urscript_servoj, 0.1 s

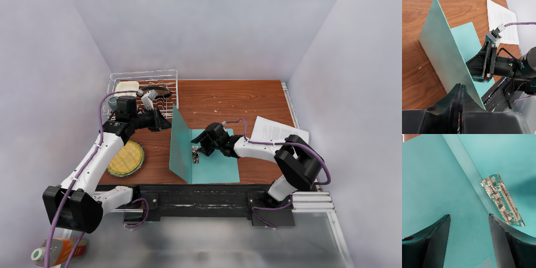R joints 48 94 47 1 1 90, 256 29 77, 47 50 -72, -48 -54 -69, 51. L joints -9 66 53 -24 39 -20, 281 141 225, 50 -72 -48, -37 -68 63, 0. Camera -110 11 854, 48 0 -88, 0 -100 0
servoj([0.8373, 1.6399, 0.8206, 0.0232, 0.0213, 1.5650]) # right
rq_move(104) # right
servoj([-0.1632, 1.1522, 0.9237, -0.4256, 0.6746, -0.3508]) # left
rq_move(255) # left

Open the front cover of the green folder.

servoj([0.8785, 1.7469, 0.8824, 0.0618, 0.0634, 1.6145]) # right
rq_move(107) # right
